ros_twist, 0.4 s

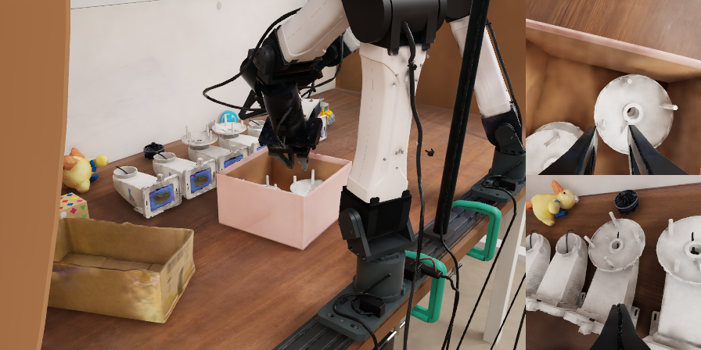R 500 -22 133, 68 43 -60, 27 -90 -34, 0. L 271 77 106, 14 -46 -88, -93 -36 4, 24. Camera -289 807 480, 61 -69 -40, -75 -66 -1

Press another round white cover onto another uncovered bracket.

right_twist: {linear: {x: 0.000, y: 0.000, z: 0.000}, angular: {x: 0.00, y: 0.00, z: 0.00}}
right_gripper: {position: 0.000}
left_twist: {linear: {x: 0.001, y: -0.001, z: 0.001}, angular: {x: 0.00, y: -0.02, z: 0.00}}
left_gripper: {position: 0.024}
